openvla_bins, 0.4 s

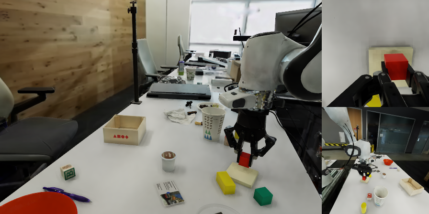R 243 152 624, 0 94 34, 80 21 -56, 29. Camera 400, 1 -94 -34

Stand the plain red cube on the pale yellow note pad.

128 135 131 128 128 128 0
